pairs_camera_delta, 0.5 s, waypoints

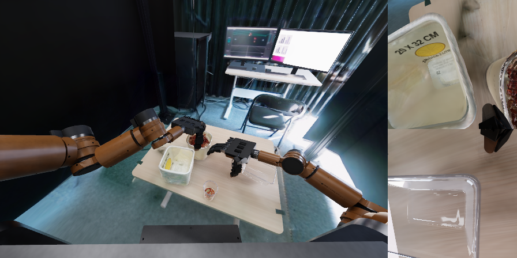R 197 215 762, 0 88 47, 23 46 -86, 150, tips -94 -45 167, -183 -206 117, -160 -231 112, -37 -90 43, -18 -109 35. L 12 77 783, 9 90 44, -20 -41 89, 122, tips -85 50 164, -166 191 126, -137 209 130, -37 91 43, -18 109 36. Base. Camera 697, 2 -76 -65

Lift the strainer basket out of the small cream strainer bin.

R: position x=-1 y=-1 z=+1 rotation rx=-0.1 ry=+0.1 rz=+0.1 thumb thumb_x=+0 thumb_y=+0 thumb_z=+0 index index_x=-1 index_y=-1 index_z=-1 middle middle_x=+0 middle_y=+0 middle_z=+0 ring ring_x=-1 ring_y=+0 ring_z=-1 little little_x=-1 little_y=+0 little_z=-1 | L: position x=+1 y=-14 z=-13 rotation rx=-0.1 ry=+0.1 rz=-0.8 grip=-2 thumb thumb_x=+0 thumb_y=-1 thumb_z=+0 ring ring_x=+0 ring_y=+0 ring_z=+0 little little_x=+0 little_y=+0 little_z=+0
